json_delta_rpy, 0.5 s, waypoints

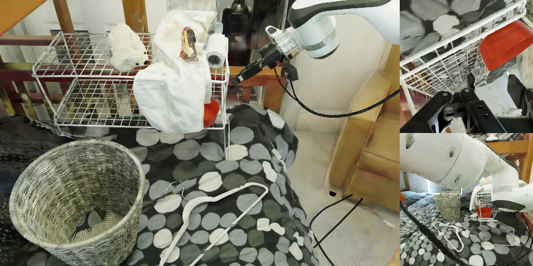R 727 -148 257, 42 72 -55, -61 67 42, 43. Camera 126 575 807, 56 -53 -64, -69 -73 0

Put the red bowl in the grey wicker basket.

{"arm": {"position": {"x": 53.3, "y": 91.6, "z": -42.7}, "rotation": {"roll": -0.1, "pitch": 0.7, "yaw": -0.3}, "grip": 0.48}}
